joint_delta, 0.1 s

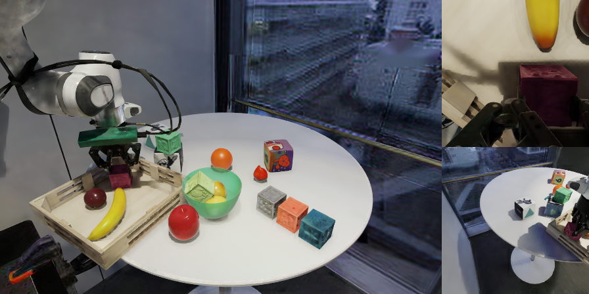R joints 2 16 20 -142 -13 156 -24, 433 196 38, 0 -1 -100, -84 54 0, 45. Camera 185 -485 494, 61 63 -48, 72 -69 0

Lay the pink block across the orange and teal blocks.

R494485508498513488490460
